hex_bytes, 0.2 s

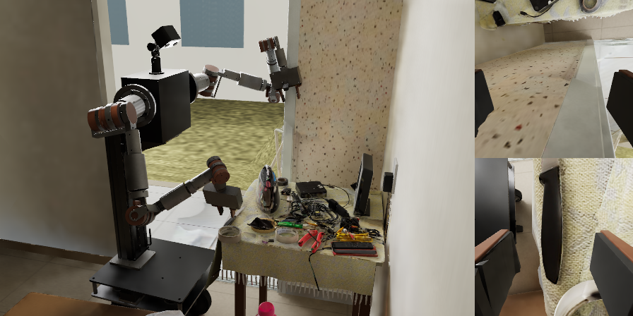R -42 810 1568, 15 91 39, 93 1 -38, 44. L 270 452 2126, 27 96 -10, -90 29 34, 72. Camera 876, 0 34 94, 100 0 0

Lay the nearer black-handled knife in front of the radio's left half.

82081283D7F98047E966E800800800800800800006
